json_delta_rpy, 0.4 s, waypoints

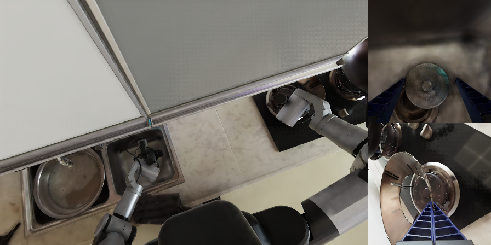R 348 -628 148, 9 -64 -77, -59 58 -56, 2. L 419 124 -161, 45 -3 -89, -7 -100 0, 96. Camera 200 -23 967, 28 -10 -95, -32 -95 0

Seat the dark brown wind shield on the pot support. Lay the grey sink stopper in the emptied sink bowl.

{"right": {"position": {"x": -1.1, "y": -4.5, "z": -1.1}, "rotation": {"roll": 0.0, "pitch": 0.1, "yaw": -0.7}, "grip": 0.00}, "left": {"position": {"x": 0.4, "y": 1.6, "z": -0.7}, "rotation": {"roll": 0.5, "pitch": -0.1, "yaw": -0.6}, "grip": 0.95}}
